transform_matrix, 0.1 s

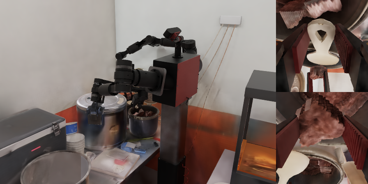R 527 -257 253, -29 -1 -96, -18 -98 6, 49. L 344 -116 230, 52 -44 -73, 56 82 -10, 32. Camera -763 1386 1045, 55 -76 -34, -81 -59 0
right matrix: 0.941 -0.180 -0.286 0.527 -0.190 -0.982 -0.007 -0.257 -0.280 0.060 -0.958 0.253; gripper: 0.049
left matrix: -0.650 0.557 0.517 0.344 0.354 0.824 -0.443 -0.116 -0.673 -0.105 -0.732 0.230; gripper: 0.032

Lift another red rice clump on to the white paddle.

right matrix: 0.936 -0.205 -0.286 0.530 -0.214 -0.977 0.001 -0.246 -0.279 0.060 -0.958 0.263; gripper: 0.050
left matrix: -0.649 0.558 0.517 0.343 0.355 0.823 -0.443 -0.116 -0.673 -0.104 -0.733 0.230; gripper: 0.000
